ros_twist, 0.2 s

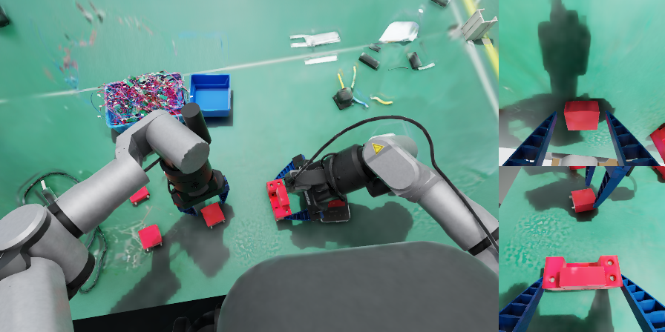R 311 -76 38, -10 68 -72, 99 15 1, 90. L 308 106 29, -24 -9 -97, 33 -94 0, 63. Camera 141 25 873, 30 -3 -95, -10 -99 0

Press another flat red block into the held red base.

right_twist: {linear: {x: 0.000, y: 0.000, z: 0.000}, angular: {x: 0.00, y: 0.00, z: 0.00}}
right_gripper: {position: 0.049}
left_twist: {linear: {x: 0.000, y: 0.002, z: -0.035}, angular: {x: 0.00, y: 0.00, z: 0.00}}
left_gripper: {position: 0.064}
